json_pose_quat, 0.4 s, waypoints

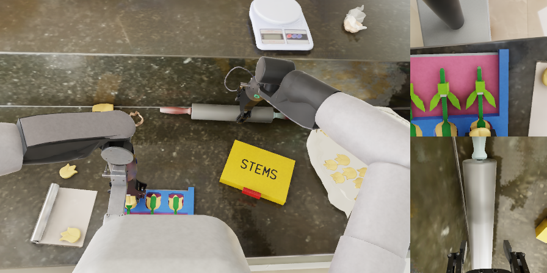R 616 -198 81, 34 14 -93, -94 8 -33, 57. L 353 108 40, 0 1 -100, 5 100 1, 32. Camera -7 11 846, 56 -11 -82, -6 -99 9
{"right": {"position": [0.616, -0.198, 0.081], "rotation": [0.177, -0.675, 0.714, -0.067], "gripper": 0.057}, "left": {"position": [0.353, 0.108, 0.040], "rotation": [0.003, -0.027, -1.000, -0.003], "gripper": 0.032}}

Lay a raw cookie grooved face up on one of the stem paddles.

{"right": {"position": [0.620, -0.197, 0.081], "rotation": [0.178, -0.675, 0.713, -0.067], "gripper": 0.058}, "left": {"gripper": 0.030}}
